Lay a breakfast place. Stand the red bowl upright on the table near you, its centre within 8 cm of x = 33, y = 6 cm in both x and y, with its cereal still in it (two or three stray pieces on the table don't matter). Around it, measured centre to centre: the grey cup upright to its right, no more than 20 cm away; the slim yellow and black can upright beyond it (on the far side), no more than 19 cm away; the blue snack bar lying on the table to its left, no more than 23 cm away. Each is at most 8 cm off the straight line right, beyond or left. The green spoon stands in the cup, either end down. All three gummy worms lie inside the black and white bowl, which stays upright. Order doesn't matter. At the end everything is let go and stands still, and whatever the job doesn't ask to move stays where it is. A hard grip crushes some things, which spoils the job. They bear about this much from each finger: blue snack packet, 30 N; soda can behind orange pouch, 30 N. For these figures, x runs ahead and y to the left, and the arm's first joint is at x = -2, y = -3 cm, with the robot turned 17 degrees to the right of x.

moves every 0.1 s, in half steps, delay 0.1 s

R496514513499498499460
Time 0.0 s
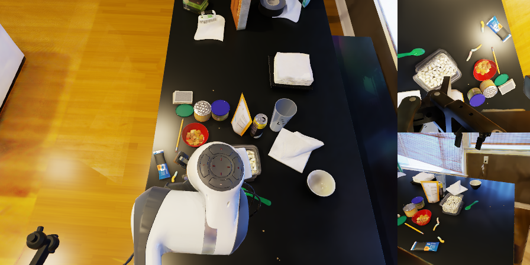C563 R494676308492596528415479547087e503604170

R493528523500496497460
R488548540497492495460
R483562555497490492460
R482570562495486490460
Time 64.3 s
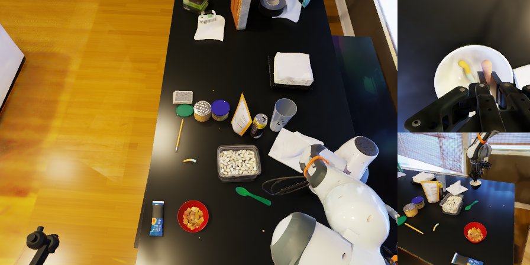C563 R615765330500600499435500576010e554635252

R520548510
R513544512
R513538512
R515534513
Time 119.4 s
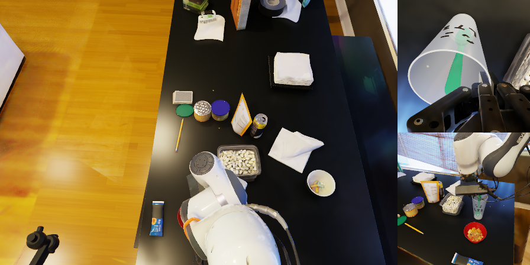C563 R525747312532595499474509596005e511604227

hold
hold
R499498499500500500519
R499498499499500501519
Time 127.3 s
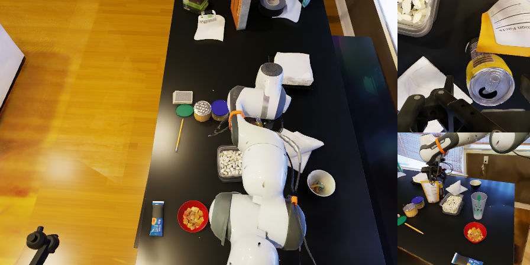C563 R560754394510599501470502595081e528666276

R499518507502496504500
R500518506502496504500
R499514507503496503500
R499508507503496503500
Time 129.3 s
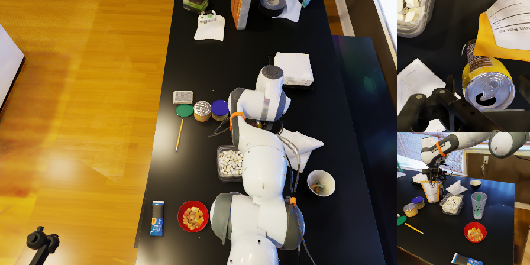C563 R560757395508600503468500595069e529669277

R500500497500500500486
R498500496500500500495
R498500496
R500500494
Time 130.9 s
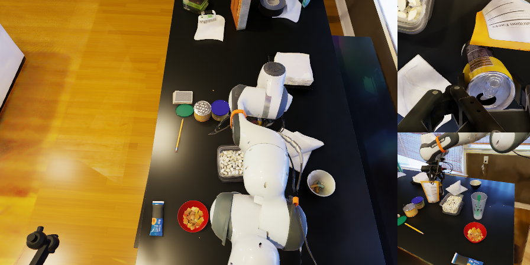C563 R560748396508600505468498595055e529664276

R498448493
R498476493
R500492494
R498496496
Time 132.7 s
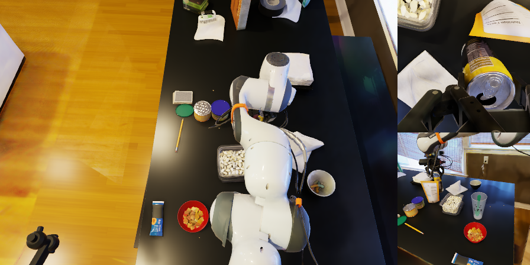C563 R560741394508600503468500595055e529660275

R533472454
R536458436
R524446417
R510442402
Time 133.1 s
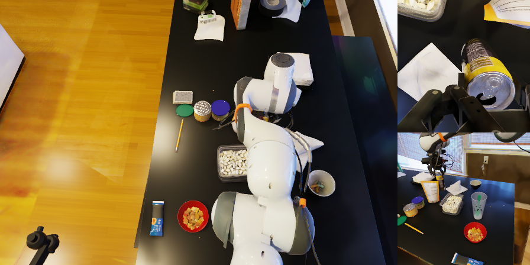C563 R565739391510599503468500595055e529655273

R483446393
R460454389
R439464391
R425470395
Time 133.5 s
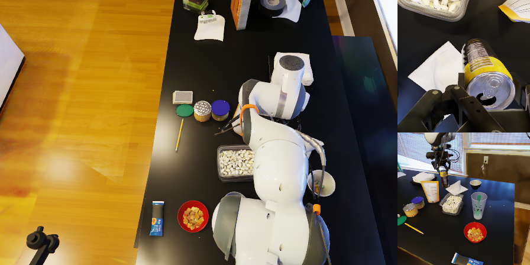C563 R565731380509600503468500595055e527637265

R414476401
R410482406
R408484414
R406488419
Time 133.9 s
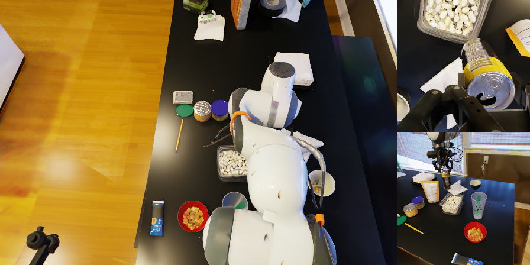C563 R553728370508600502466501594055e523626257

R407488424
R407488427
R408488428
R407488430
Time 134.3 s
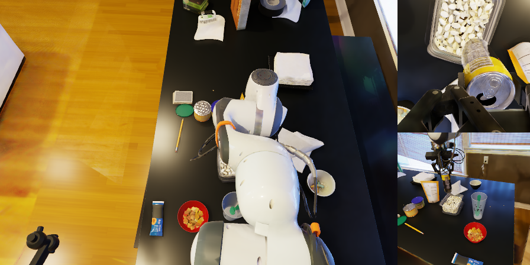C563 R542727364508600501467502594055e519619252

R407488430
R406488431
R407488433
R407488433
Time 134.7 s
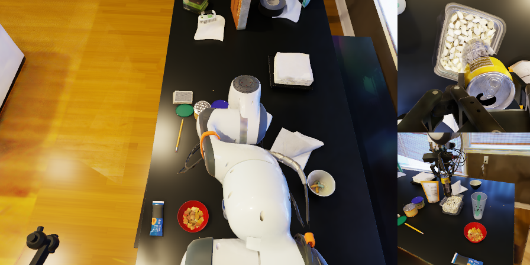C563 R530726357508600501467502594055e515614246

R407490433
R409492434
R410496433
R411500434
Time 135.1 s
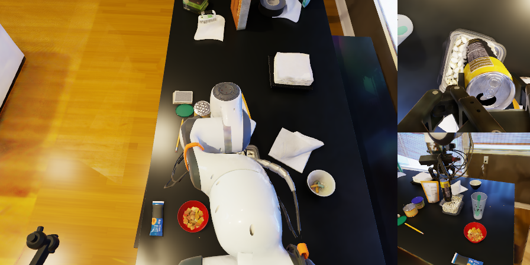C563 R515726350508600501467502594055e511610240

R413508435
R413514435
R417526439
R422536441
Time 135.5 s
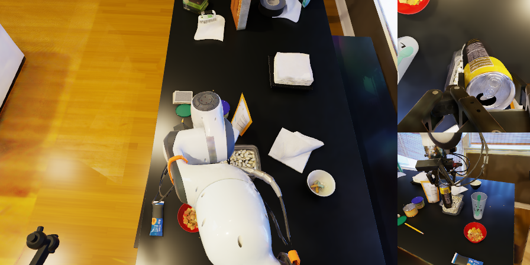C563 R504727344508600501467502594055e509608237

R430550446
R438560450
R448570456
R457578464
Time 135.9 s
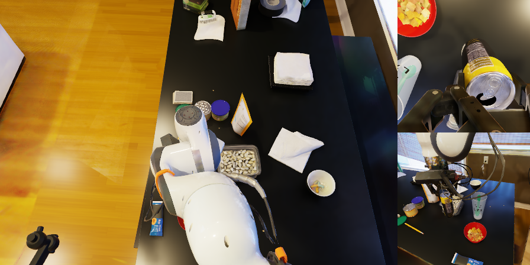C563 R494735338509600501467502594055e507608236

R470560476
R478556483
R482552487
R484538488
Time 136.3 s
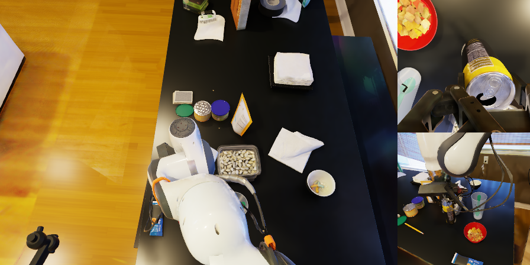C563 R491745335509600501467502594055e505610239

R484540488
R484538488
R485530489
R485528489
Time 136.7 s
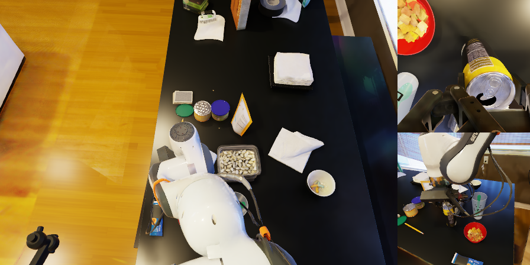C563 R490749335509600501467502594055e505612242

R487524488
R487522491
R488522489
R488522489
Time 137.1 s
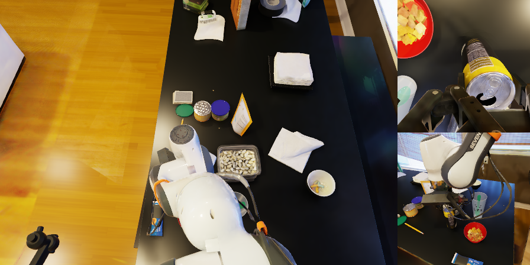C563 R490753335509600501467502594055e504614244

R488516489
R488516489
R488514489
R490512491
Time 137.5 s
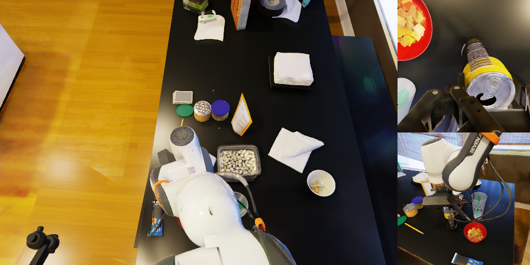C563 R490755335509600501467502594055e504614245

R490508491
R490504491
R490502491
R488502492
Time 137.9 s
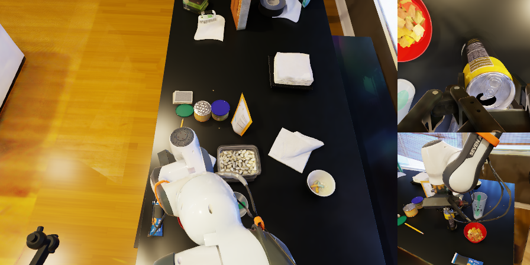C563 R490756335509600502467501594055e504615246

R490502491
R491500489
R495498490
R498494493
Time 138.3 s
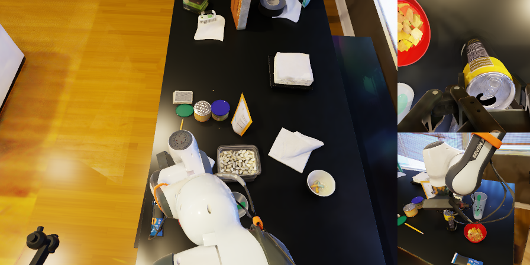C563 R489757334509600503468500595055e504615246

R500494494
R501494496
R501494499
R503496500
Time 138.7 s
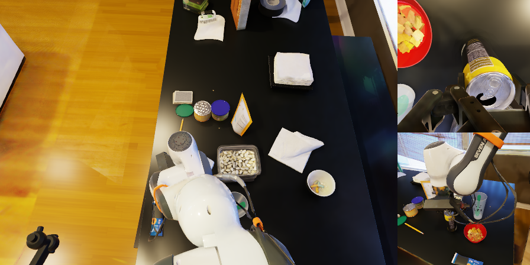C563 R488757333509600503468500595055e504614245

hold
hold
hold
hold
R501500501497500500523
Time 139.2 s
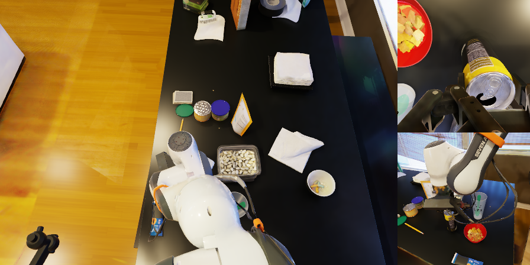C563 R489756333509600504468499595055e504614245

R500500500497500500523
R500500500497500500521
R499500501497498500512
hold
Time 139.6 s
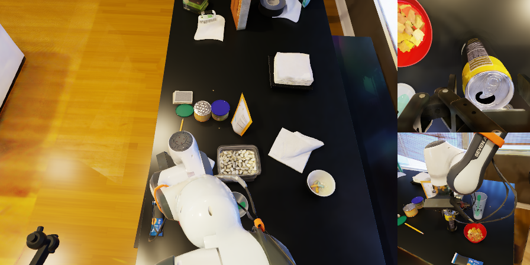C563 R489756333508600504468499595076e504614245

hold
hold
hold
hold
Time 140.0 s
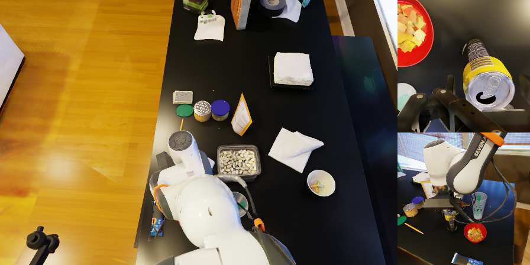C563 R489756333509600503468500595078e504614245

hold
hold
R499504499
R499504499
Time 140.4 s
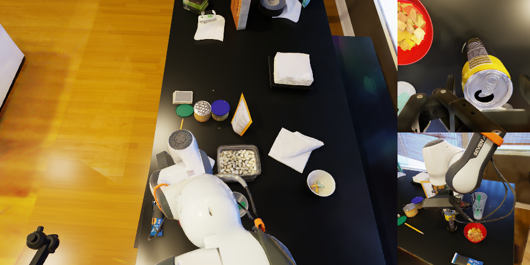C563 R489756334509600503467500594078e504614245

R499504499
R499496499
R500488500
R500466500
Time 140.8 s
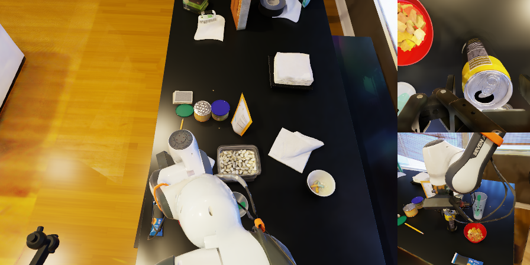C563 R489756333508600502467501595078e504614244

R500442500
R496418496503500500509
R493404493503500500509
R487396488503500500507
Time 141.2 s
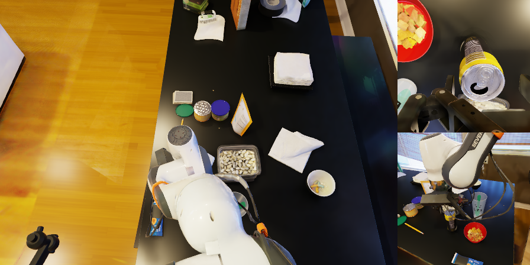C563 R488748334508600502467500595087e505612241

R482398484
R481400483
R479404481
R486430485
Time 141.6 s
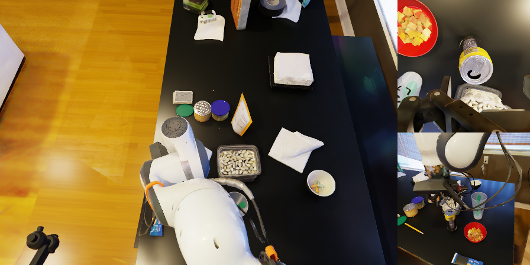C563 R485734333508600503467500594087e506607233

R491458489
R497482492
R498496493
R498498493
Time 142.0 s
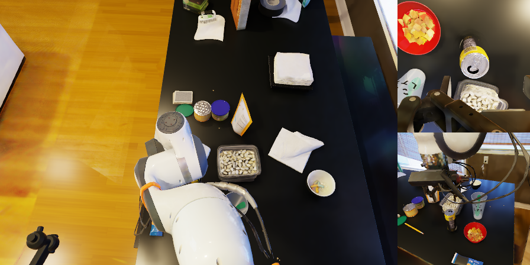C563 R484729333508600503467500594087e506605230

R498498493
R500498494
R501498496
R504498496
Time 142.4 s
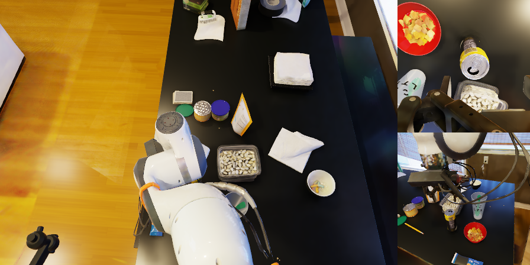C563 R483729332508600503467500594087e506605230

R504498496
R504498496
R503498497
hold
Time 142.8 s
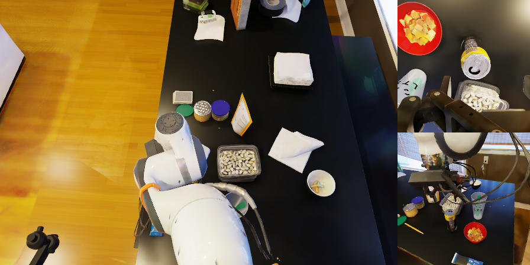C563 R484729332509600503467500594087e506605229

hold
hold
hold
hold
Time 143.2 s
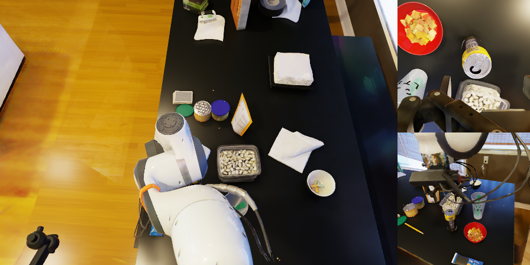C563 R484729332509600503467500595087e506605229

hold
hold
hold
hold
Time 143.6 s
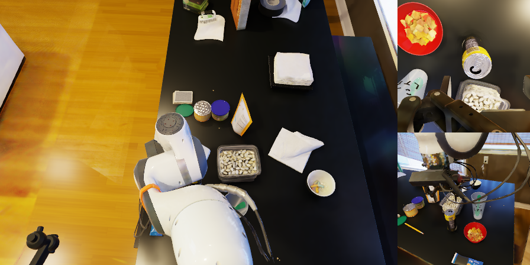C563 R484729332509600503468500595087e506605229

hold
hold
hold
hold
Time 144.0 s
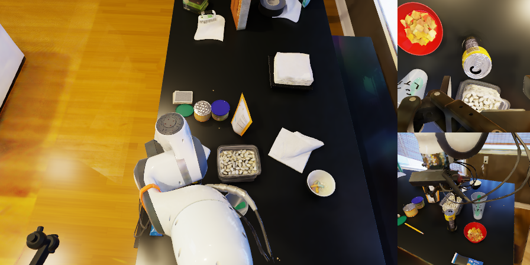C563 R484729332509600503468500595087e506605229

hold
hold
hold
hold
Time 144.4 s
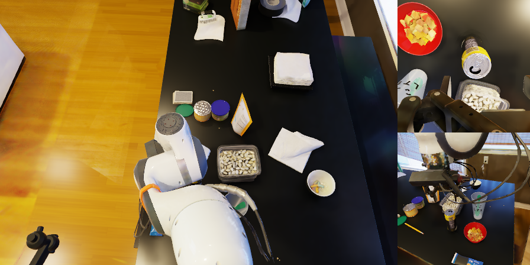C563 R484729332508600503468500595087e506605229

done
